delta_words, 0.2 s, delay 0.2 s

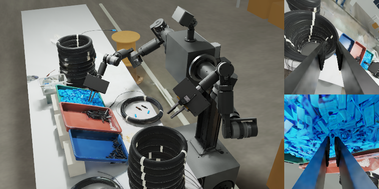R -345 1196 1682, -36 78 -51, 93 34 -12, 8. L 132 855 1094, -73 64 -23, -59 -43 68, 18. Camera 1274, 0 56 83, 100 0 0

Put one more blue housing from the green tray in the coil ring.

R down 4 away 1 tipaway 0 close 4 L close 1
